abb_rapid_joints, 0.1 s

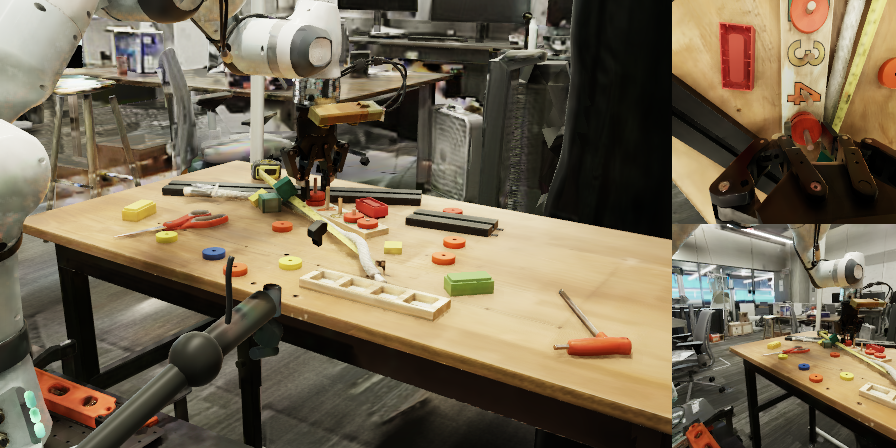R joints 1 40 4 -80 -2 120 -64, 725 50 38, -1 0 -100, -93 36 0, 35. Camera -446 -809 437, 78 54 -30, 57 -82 0
MoveAbsJ [0.7,40.4,4.1,-80.1,-2.1,119.6,-64.4], vmax, fine, tool0;
g_MoveTo 35.5;

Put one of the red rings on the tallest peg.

MoveAbsJ [0.7,40.9,4.1,-79.6,-2.2,119.7,-64.4], vmax, fine, tool0;
g_MoveTo 12.5;
